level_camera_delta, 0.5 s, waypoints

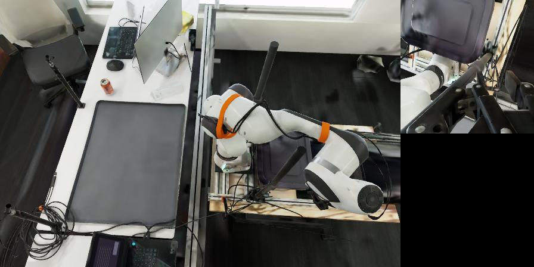R 402 931 263, 2 94 35, 17 34 -92, 32. Camera 1481, 0 89 46, 100 0 0

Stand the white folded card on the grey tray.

R272515402505543488499
